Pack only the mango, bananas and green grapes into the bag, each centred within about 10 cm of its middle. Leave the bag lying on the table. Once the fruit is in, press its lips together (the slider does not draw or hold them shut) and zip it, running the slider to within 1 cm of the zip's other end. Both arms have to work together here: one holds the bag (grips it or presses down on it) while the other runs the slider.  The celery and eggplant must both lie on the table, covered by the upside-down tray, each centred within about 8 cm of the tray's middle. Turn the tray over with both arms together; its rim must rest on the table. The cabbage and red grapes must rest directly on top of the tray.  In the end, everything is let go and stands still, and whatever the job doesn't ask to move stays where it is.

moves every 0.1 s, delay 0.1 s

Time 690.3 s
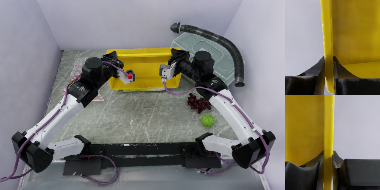C559 R534640396434516573493401515013 L473643393548513587501599484013

R490481519535503509490 L495475513537503503490
R491480519535502509490 L496475513537504503490
R493480518535503509490 L498474513537504504490
R496480518530502509490 L500475514532504503490
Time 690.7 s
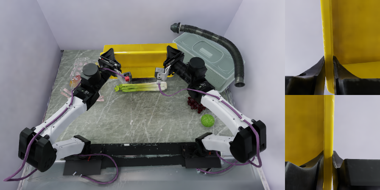C559 R529643404433494574496401489013 L468644401547491588499599511013

R499481517526502508490 L503477512528505503490
R502490520521502508490 L506486515522505503490
R503500523516501507490 L508497518518506503490
R504503518512501507490 L509500513514506503490
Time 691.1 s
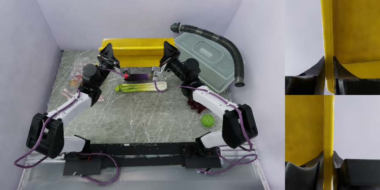C559 R527644412433481572498404473013 L466645409546478586497597526013

R504510517509501506490 L509507513511506502490
R503512516509501506490 L508509512511506502490
R503515518509501506490 L508513514511506502490
R503524518507501506490 L508521514509506502490
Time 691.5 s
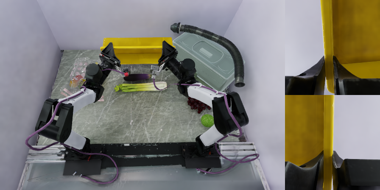C559 R526651419434480572498404471013 L466652416546477585497596528013

R504525515507500506490 L509523510509506502490
R504513507508500506490 L509511502510505502490
R508514504507500506490 L512512499509505502490
R510515501507501506490 L515512497509506502490
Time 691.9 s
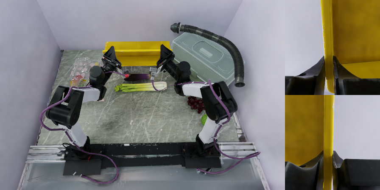C559 R525663426434480572498404472013 L465664423546477586497596527013

R511511499506501506490 L516508495508506502490
R511515497505501506490 L516512494507506502490
R512512495504501507490 L516509492506506502490
R512510494504501507490 L516507491507506502490
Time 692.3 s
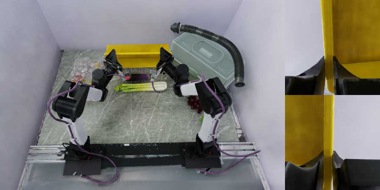C559 R526671428433480572498404471013 L466672425546477586497596528013

R512508494504501507490 L516505491506506502490
R511506493504501507490 L515502490506506502490
R510503493503501507490 L515500490506506502490
R510503492503501507490 L514500490506505502490
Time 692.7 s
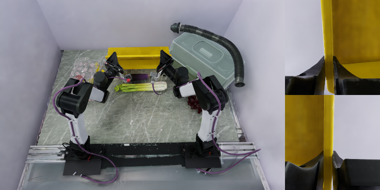C559 R527675429433479571498405470013 L466677425546476585497596528013

R510504493502502506490 L514502491505506502490
R510506493501502506490 L514503491504505502490
R510508494500502506490 L514505492502505502490
R510510494499502506490 L514507492501505502490
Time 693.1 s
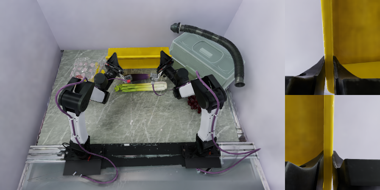C559 R527676428433477570499405468013 L467677425547474584497595531013

R510509495499502506490 L514506493501506502490
R509508495498502506490 L513506493500506502490
R509507495498502506490 L513505494500505502490
R509507496497502506490 L513505494499506502490
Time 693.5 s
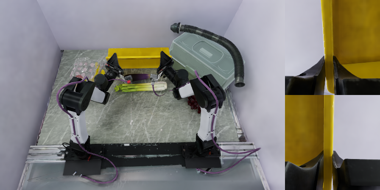C559 R527677428433476570499406466013 L467677424547473584496594533013

R509507496497502506490 L513505494499506502490
R509507496497502506490 L513505494499506502490
R509507496497502506490 L513505495499505502490
R508506499497501505490 L511504496499505502490
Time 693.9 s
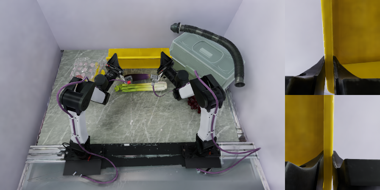C559 R528677427434474570500406465013 L468678423548472583496594533013

R505505501496501504490 L509504497499504501490
R503505502496501504490 L507505498499503501490
R502505503496501503490 L506504499499503501490
R502505503496501502490 L505504499499503501490
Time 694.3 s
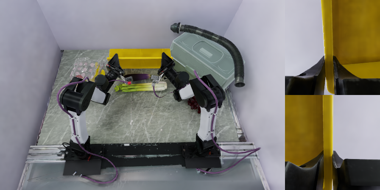C559 R529677426435472571502406465013 L469678423549472583496594534013

R501505503496500501490 L504504499
R501505503496500501490 L504504499
R500505502497500500490 L503504500
R500505502 L503504500
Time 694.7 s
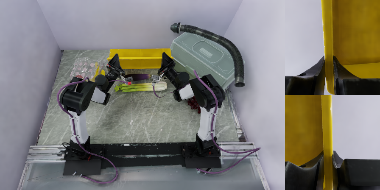C559 R530677426435472571503406466013 L469678423550472582497594534013

R499505502 L502504500
R499505502 L502504500
R499505502 L502504500
R499505502 L502504500
R499505502 L502504500
R499505502 L502504500
R499505502 L502504500
R499505502 L502504500
R499505502 L502504500
R500503502 L503503500
R501502501 L504503500
R503501501 L505501500
R504500501 L507500500
R505500501 L507501501
R505500501 L508501501
R504502501 L507503501
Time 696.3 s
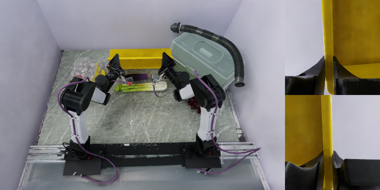C559 R530677427435472571504406466013 L470678423550472582497594534013

R503504501498500499490 L505505501497500500490
R502506497498500499507 L504507498497500500506
R501509494497500499500 L503509495497500500500
R501511489496500499514 L503512491496500500514
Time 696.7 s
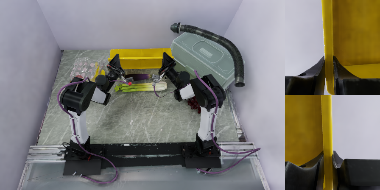C559 R530677426435472571504406467013 L470678422551472582496594534013

R501514485495500499500 L503514487495500500500
R500512481495500498505 L498512486493498499505
R502496478500501499495 L482498490496491496495
R504484476503502500504 L473487491498488495504
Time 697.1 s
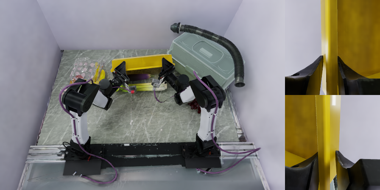C559 R530687423433483573502402479025 L479686415561482577495596526024

R505487475501502500500 L472490490495487494505
R506491475499502500513 L472494490493486494514
R506488476499502500510 L472491491493485494511
R506487476499502500517 L471489492493484493518
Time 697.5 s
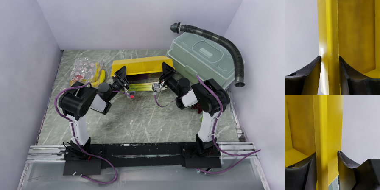C559 R530692415433493574500400491038 L481692408564492576494599515038

R506484477500503500511 L469486493494483493511
R506484479500503501518 L468486495494482493518
R507485481500503501511 L468487497494482493511
R507487484499503501518 L468488499494482494518
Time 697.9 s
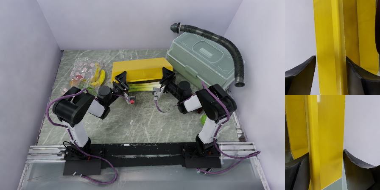C559 R530696408432504573499400504059 L481696401564503577494600502059

R508488486499503500510 L468490500494481494511
R507490487499503500516 L468491502494481494516
R507492488499503500509 L469493503494481494510
R506495490499503500514 L469496505494481495514
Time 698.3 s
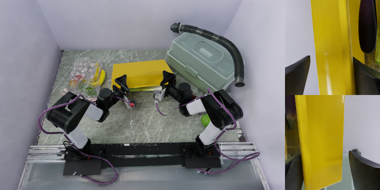C559 R531700403433515572497402517077 L481701396564513576494599488077

R505497492499503500508 L469498506494482495508
R505498494500503500508 L470499508494482495508
R504499496500503500500 L470499509495482495500
R504499498500502501500 L472499511495482496500
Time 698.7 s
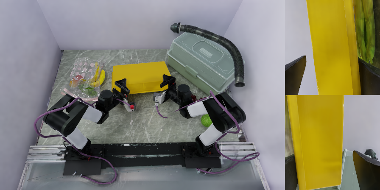C559 R532708399434526570495405531087 L480709392562525574493596473088

R503500499500502501500 L473498512496482496500
R502501500500501501500 L474499514496483496500
R502502502500501500500 L474500515496483496500
R501503503500501500500 L475501516497483497500
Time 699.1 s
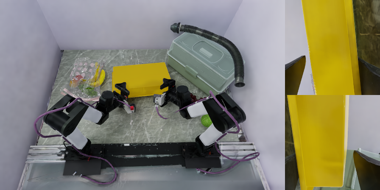C559 R533714397435534568495409541087 L479716390561534572494592462088

R501504504500501500500 L475502518497484497500
R500503506501500500500 L476502519499484498500
R499500507503500501500 L477498521501485498500
R498493509506500501500 L480490522504485497500
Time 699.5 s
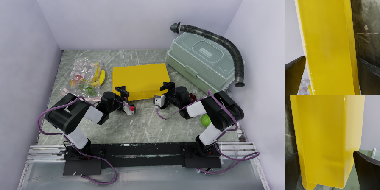C559 R534721396437542565494414550087 L479722388560541569494588453088

R497489511508499502500 L480489522504486497500
R497490510507499501500 L480492521504486498500
R498493510507499501500 L479495521503486498500
R498494509506499500500 L479495520503486499500
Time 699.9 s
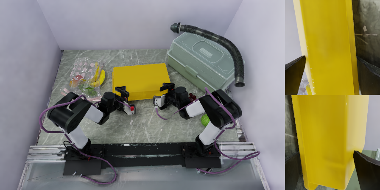C559 R534722396437542565495414551087 L479723389560540570496588453087

R498496508505499500500 L478498519502486499500
R499499507504499500500 L478501518501486500500
R499500506504499499500 L478501518500486500500
R499500506504499499500 L477502517500486501500
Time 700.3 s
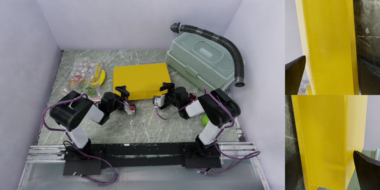C559 R533722397436540566496413549087 L479723390560538570498589454087

R500501505503499499500 L476503516499486501500
R500501504503499498500 L476503516499486501500
R501501504503499498500 L476503516499486501500
R501502504502499498500 L476503515499486501500
